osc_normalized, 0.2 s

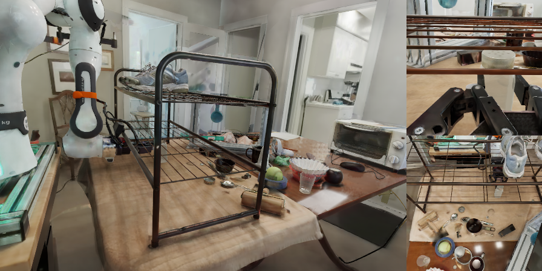R 449 243 82, 100 -2 -6, -2 -100 0, 41. Camera 201 -661 358, 45 86 -23, 89 -45 7

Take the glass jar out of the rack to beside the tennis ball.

[-0.003, 0.071, 0.002, 0.000, -0.001, -0.077, 0.98]
